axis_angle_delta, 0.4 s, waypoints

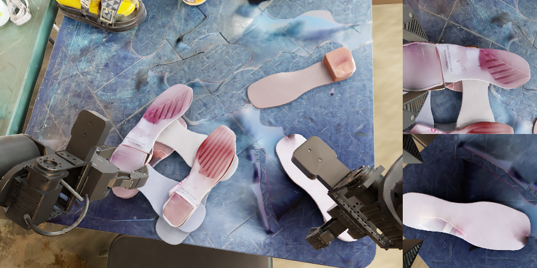R 200 -370 61, -3 -1 -100, 68 -74 -1, 108. L 298 61 85, 37 -6 -93, -47 -87 -13, 77. Camera 158 -195 703, 31 14 -94, 4 -99 -14

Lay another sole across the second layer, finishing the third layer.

right position: -0.3 -2.0 -2.3; rotation: 0.01 0.09 -1.00 8.2; gripper: 10.7
left position: -2.4 0.9 -1.6; rotation: 0.76 0.01 -0.65 0.7; gripper: 3.6
